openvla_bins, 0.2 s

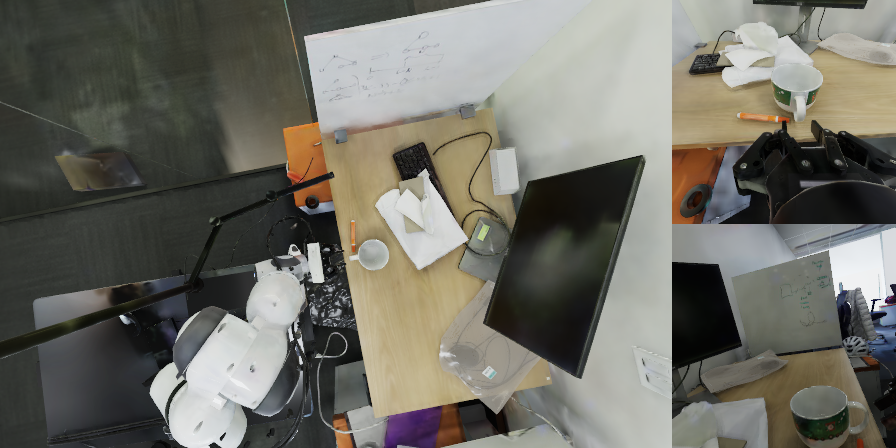R 24 133 1076, 83 -10 54, 15 99 -4, 48. Camera 1142, -1 -4 -100

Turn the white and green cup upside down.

133 129 131 128 128 128 139
